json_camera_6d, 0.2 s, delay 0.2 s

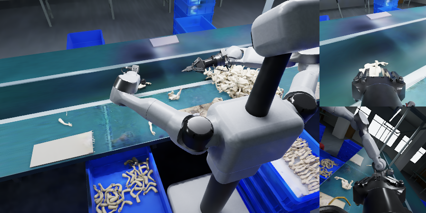R 132 -201 1148, -96 30 2, -29 -94 18, 0. L -132 -175 1475, 12 -6 99, 99 11 -11, 39. Camera 981, 0 -71 -71
{"right": {"position": [0.132, -0.201, 1.148], "rotation": [-0.074, -0.162, -0.984, -0.287, -0.942, 0.177], "gripper": 0.000}, "left": {"position": [-0.132, -0.175, 1.475], "rotation": [0.099, -0.993, -0.071, 0.988, 0.107, -0.111], "gripper": 0.039}}

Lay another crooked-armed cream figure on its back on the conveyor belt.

{"right": {"position": [0.132, -0.201, 1.148], "rotation": [-0.074, -0.162, -0.984, -0.287, -0.942, 0.176], "gripper": 0.000}, "left": {"position": [-0.132, -0.210, 1.411], "rotation": [0.101, -0.992, -0.076, 0.987, 0.110, -0.116], "gripper": 0.040}}
